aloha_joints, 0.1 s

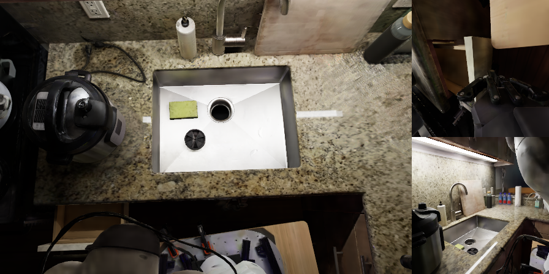R joints 33 25 47 -147 -87 132 73, 124 392 -90, 51 2 -86, -86 10 -50, 13. Camera 242 4 989, 23 -4 -97, -15 -99 0
[0.576, 0.440, 0.817, -2.563, -1.525, 2.305, 1.274, 0.15]

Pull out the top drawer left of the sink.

[0.575, 0.447, 0.812, -2.560, -1.521, 2.304, 1.268, 0.00]
